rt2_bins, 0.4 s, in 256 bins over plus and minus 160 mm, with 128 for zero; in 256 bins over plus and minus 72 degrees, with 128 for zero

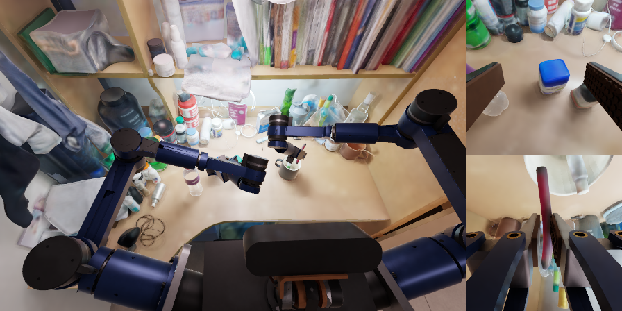R 488 -235 174, 40 -51 -76, 67 73 -13, 10. L 442 138 192, 69 33 -65, 43 -90 0, 74. Camera -56 91 985, 56 -2 -83, -4 -100 0

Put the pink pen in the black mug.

0 126 129 120 128 128 128 255 128 128 128 128 128 128 0
